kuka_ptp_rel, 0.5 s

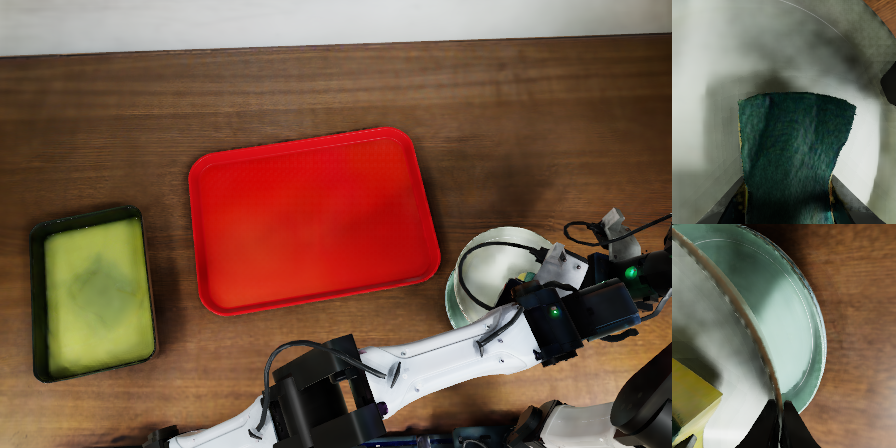R joints -38 92 59 -67 -19 -29, 214 -344 99, 7 36 -93, -15 -92 -36, 3. L joints -75 136 123 -56 -18 -40, 198 -265 108, 38 -24 -89, -51 -86 1, 36. Camera 27 26 909, 36 -2 -93, -5 -100 0

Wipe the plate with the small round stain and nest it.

R: PTP_REL {A1 -0.04, A2 1.67, A3 -4.39, A4 5.81, A5 0.15, A6 0.65}
R: GRIP(0.0)
L: PTP_REL {A1 3.77, A2 -14.06, A3 -13.49, A4 -4.54, A5 0.95, A6 3.05}
L: GRIP(31.9)
